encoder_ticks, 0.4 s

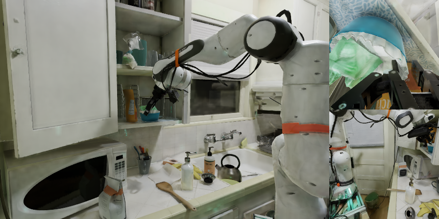R joints 5 -1 -32 -113 19 145 -54, 626 -287 417, 58 -8 -81, -17 96 -22, 26. Camera 154 563 519, 39 -91 -9, -92 -40 0
2103,2035,1688,761,2264,3702,1438,26

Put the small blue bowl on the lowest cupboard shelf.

2080,1888,1730,699,2131,3648,1540,42
